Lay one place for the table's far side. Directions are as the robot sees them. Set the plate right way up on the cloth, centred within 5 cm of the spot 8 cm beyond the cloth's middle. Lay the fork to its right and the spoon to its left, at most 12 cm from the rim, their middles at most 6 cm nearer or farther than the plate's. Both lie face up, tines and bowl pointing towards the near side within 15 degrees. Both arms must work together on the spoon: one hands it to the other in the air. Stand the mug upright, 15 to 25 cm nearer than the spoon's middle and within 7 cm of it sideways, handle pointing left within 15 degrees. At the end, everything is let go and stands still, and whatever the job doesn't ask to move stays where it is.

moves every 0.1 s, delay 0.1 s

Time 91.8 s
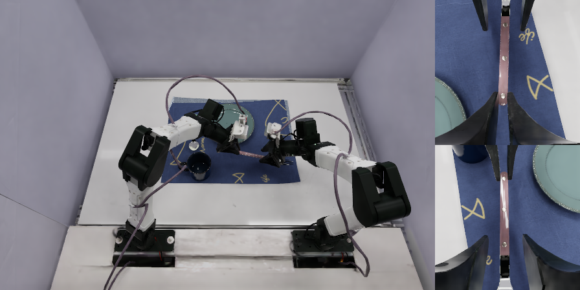C559 R541714369414545522525500597045 L523715373583552483480500402011

R501507499
R500503500
hold
hold
hold
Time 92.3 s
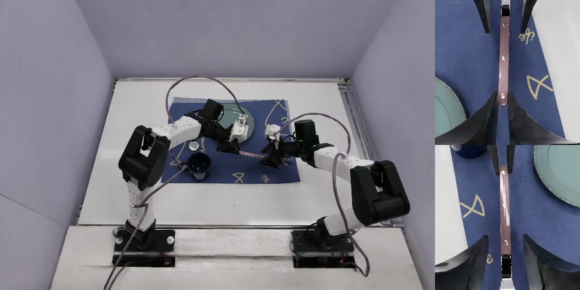C559 R541716369415547523526501597045 L523715373583552483480500402011

hold
R500500499500499500460
R500500500500499500460
R500500500500499500469
R500500499500499500490
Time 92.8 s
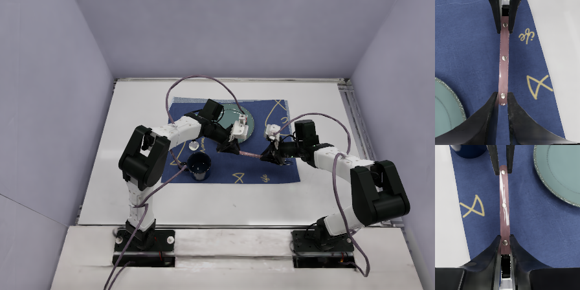C559 R541716369415547523526501597012 L523715373583552483480500402011

R500500500500499500490
R500499500500500500490
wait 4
L501500500500500500524
L501500500500500500524
L501500501500500500521
L501500501
R500498502
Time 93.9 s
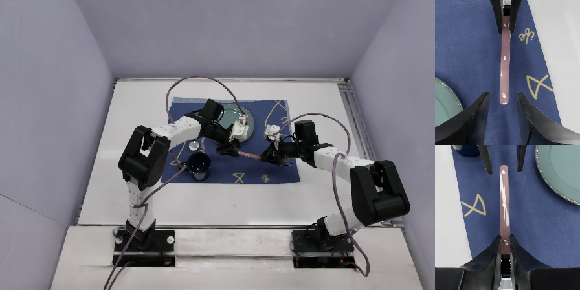C559 R542716368415547522526502597012 L522715373583552482480499402034

R500498502 L500500500
R500498502 L500499501
R499498502 L500500501
R499498502 L501500501
R500498502 L491491502
R500498502 L481483504
R502500512501507500490 L472476506500499500500
R505503523501515500490 L467467508
R507506533501522500490 L466463507502496498500
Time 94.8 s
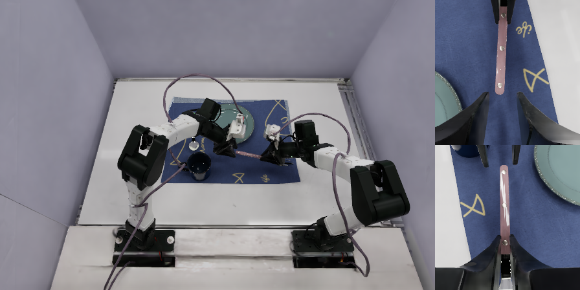C559 R542716370415547524528501596012 L518715374582554482481496402034

R509510536499527500490 L468463503503495497500
R511513537498529501490 L468468500502493497500
R511512538498530501490 L468474498501491498500
R510510539499531501490 L465483496499489499500
R510509539500531501490 L465488496498488500500
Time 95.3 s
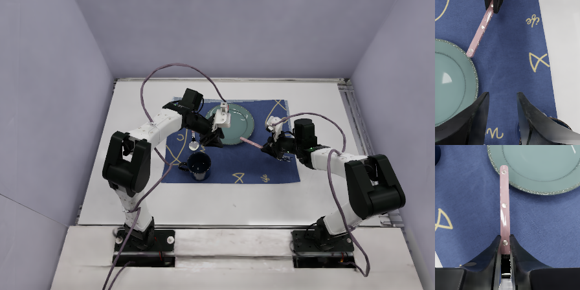C559 R545719382426548547553500585012 L506704377584554493491500400034

R511508540500532501490 L465489497497486501500
R513506541501532502490 L465489499498485501500
R514504543502532502490 L464490500498484502500
R513500546503532502490 L463491501499484503500
R511495549505533502490 L463491502499484503500
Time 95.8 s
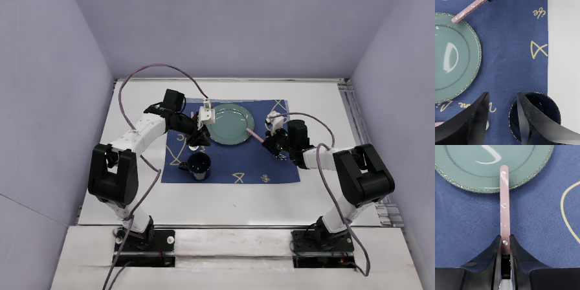C559 R548726392446551566578501563012 L494700377584554505508498400034

R511492550506533502490 L463492502499484503500
R512493548506533502490 L463493501498483503500
R514495547505533502490 L463494500498483503500
R516496546505533502490 L463494499497483503500
R515497545505533502490 L462494499497483503500
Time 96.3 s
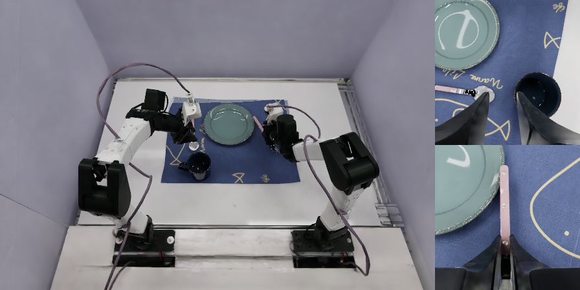C559 R551728407471551581594499535012 L481695379580555522527499404034

R513495532505526502490 L472498498497488503500
R512498526504522502490 L475500497497489503500
R511501520503519501490 L478501496497490503500
R510502521503518501490 L476500497497489502500
R507501516503514501490 L480500497498491502500
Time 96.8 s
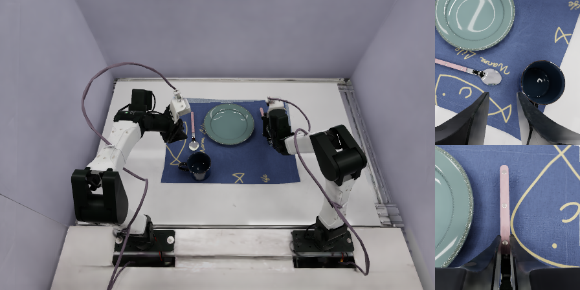C559 R554729417491549587599499511012 L472692380576557532540499408034

R506503510502510501490 L482500497498492502500
R505503507502508501490 L485502496498494502500
R504504507502507501490 L485502497497493502500
R503504508503506501490 L484501497498493502500
R502502509504506501490 L485500497498493502500
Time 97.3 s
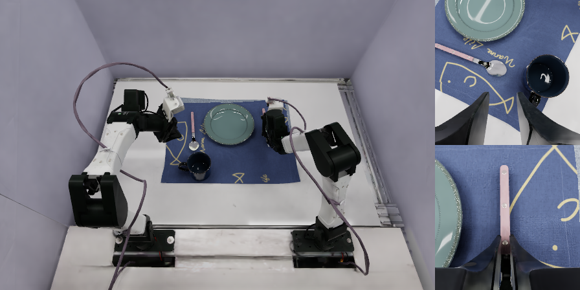C559 R556733418498550586600498504012 L467691381573558537546499411034

R501500510505505502490 L485499497499494502500
R501498510505505502490 L487500498499494502500
R501498508504505501490 L490500498499495501500
R501498507503505501490 L492501498499496501500
R501498506502504501490 L493501498
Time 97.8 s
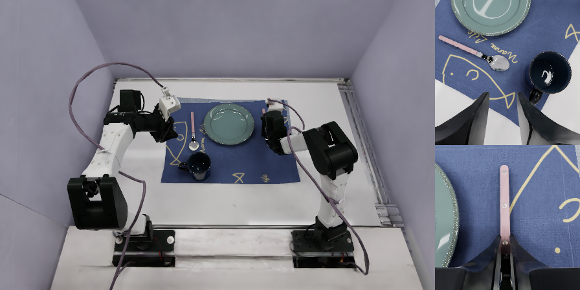C559 R556735419498549587600499502012 L464691381570559540550498414034

R502498506502504501490 L494501498
R502498505502504501490 L494501498
R502498504502504501490 L494501498
R501498503502503500490 L495501497
R501498502 L497502497
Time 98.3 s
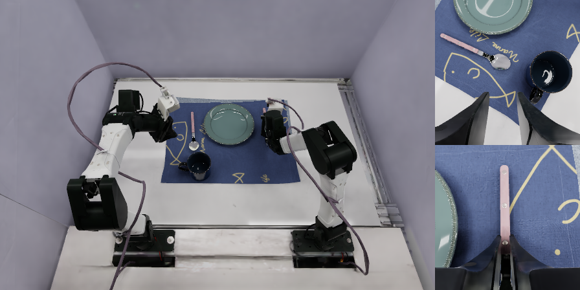C559 R556735420501548588600499500012 L463690381570559541552498415034

R500498502 L499503498
L500502499
hold
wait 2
R499499501500499501530
R500499501500499500530
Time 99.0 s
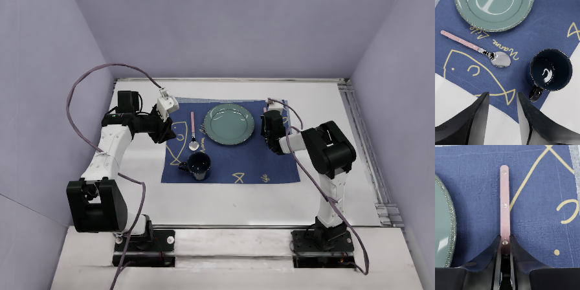C559 R556735420502547588600499498013 L462691380569560542553498415034

R499499500500499501527
hold
R500502498
R500502498
R500502498
R501487498
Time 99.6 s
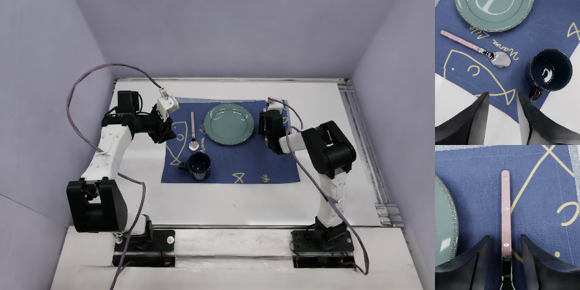C559 R556734421502546589600499498040 L462691380569560542553498415034

R503472497
R514459493498499499500
R524445491498499499500
R540441488498498498500
R554449482495498496500
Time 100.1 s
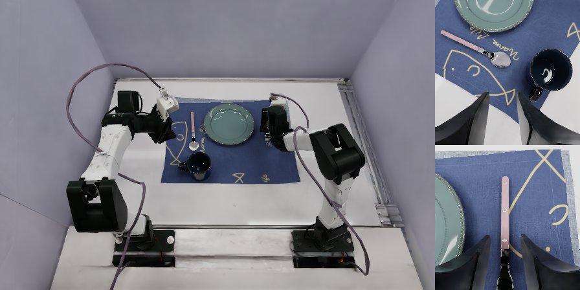C559 R558724419500547588600501500040 L462691380569560542553498415034

R561462475491496494500
R561473468488494493500
R541491471488494494500
R520504475489494495500
R502513481491494496500
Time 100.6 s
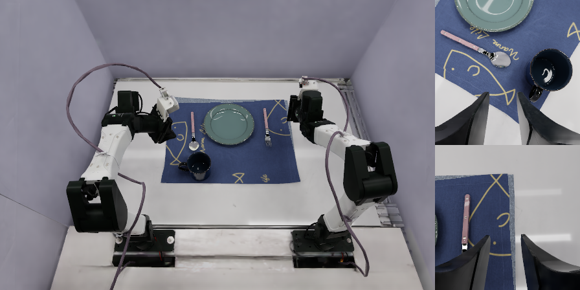C559 R580704416503548588600499497040 L462691380569560542553498415034

R497516485492494497500
R498511488494496497500
R499509489496497497500
R500508491496498498500
R500505493
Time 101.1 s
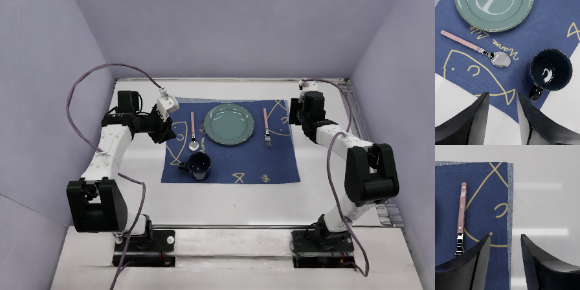C559 R580708413500554584600497501040 L462691380569560542553498415034

R499499497
R499496499
R499495500
R499496501
hold
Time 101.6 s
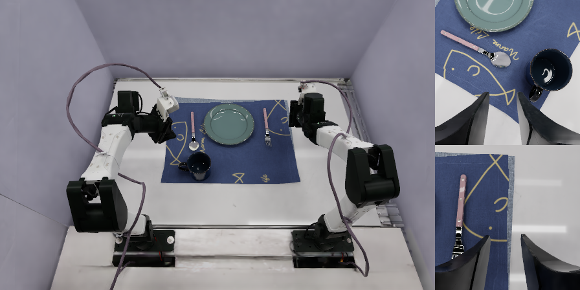C559 R580708412500555583600496503040 L462691380569560542553498415034

hold
hold
hold
hold
hold
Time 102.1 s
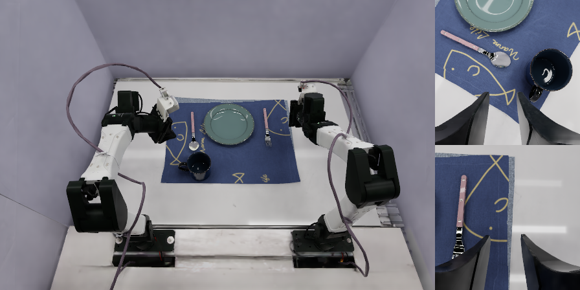C559 R580708412499555584600496503040 L462691380569560542553498415034

hold
hold
hold
hold
hold
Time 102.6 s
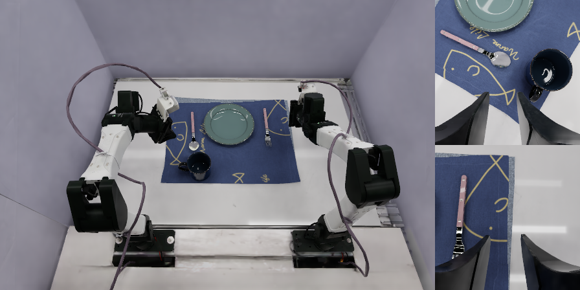C559 R580708412499555584600496503040 L462691380569560542553498415034

hold
hold
hold
hold
hold
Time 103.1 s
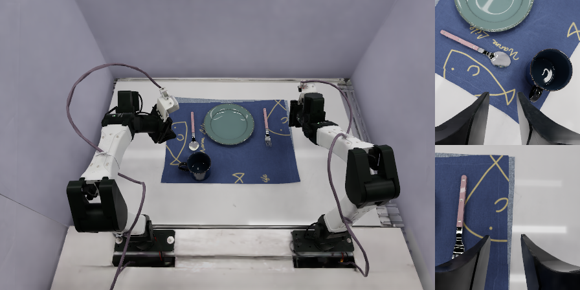C559 R580708412499555584600496503040 L462691380569560542553498415034

done
